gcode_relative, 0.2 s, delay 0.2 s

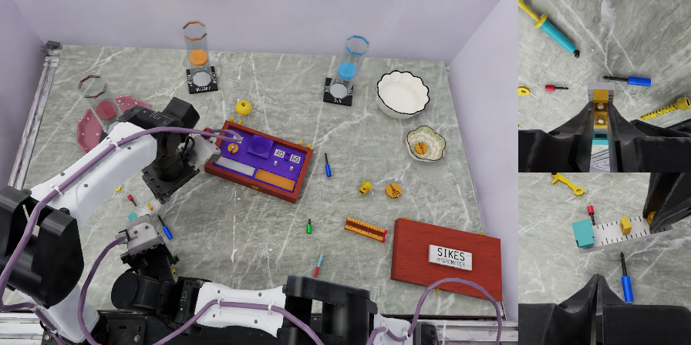R 199 212 64, 85 42 -33, 45 -89 3, 0. L 286 187 80, -1 -1 -100, -74 -67 1, 13. Camera 11 12 851, 40 -4 -92, 1 -100 5

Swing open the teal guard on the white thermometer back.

T1 G91 G1 X-0.4 Y0.1 Z-0.2
T2 G91 G1 X-0.2 Y0.3 Z-0.1 A0.0 B0.0 C0.0 S0.0
